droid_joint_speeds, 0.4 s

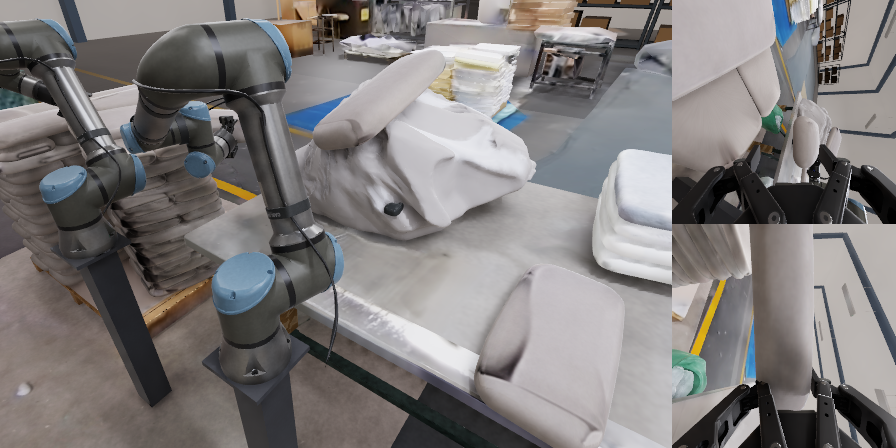R joints -17 -113 -100 -148 -46 91, 500 214 247, 86 51 0, 0 0 100, 51. L joints -3 -122 -68 -136 50 68, 330 831 261, 63 -66 -40, 26 -31 91, 87. Camera -343 -806 685, 68 49 -54, 58 -82 -1

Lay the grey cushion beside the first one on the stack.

[0.00, 0.00, 0.00, 0.00, 0.00, 0.00, 0.88, -0.41, -0.01, -0.51, -0.37, 0.06, 0.61, 0.00]
